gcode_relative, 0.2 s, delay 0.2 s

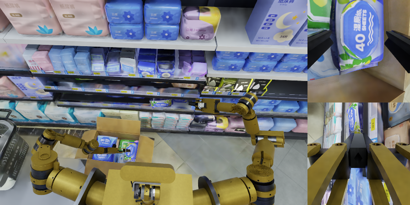R 545 -232 729, 52 49 -70, 80 0 60, 0. L 359 239 250, 27 -57 -78, -4 -81 58, 78. Camera -130 -27 1728, 56 4 -83, 6 -100 0

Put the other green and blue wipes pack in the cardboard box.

T1 G91 G1 X-0.2 Y0.4 Z0.0
T2 G91 G1 X0.4 Y3.1 Z8.0 A0.0 B0.1 C0.2 S81.1
